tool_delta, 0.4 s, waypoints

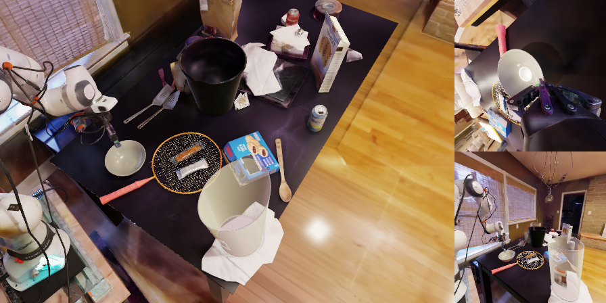R -459 1106 729, 27 89 -36, -49 45 75, 4. Camera 1174, 0 85 53, 100 0 0

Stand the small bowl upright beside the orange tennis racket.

R509503508502501497499
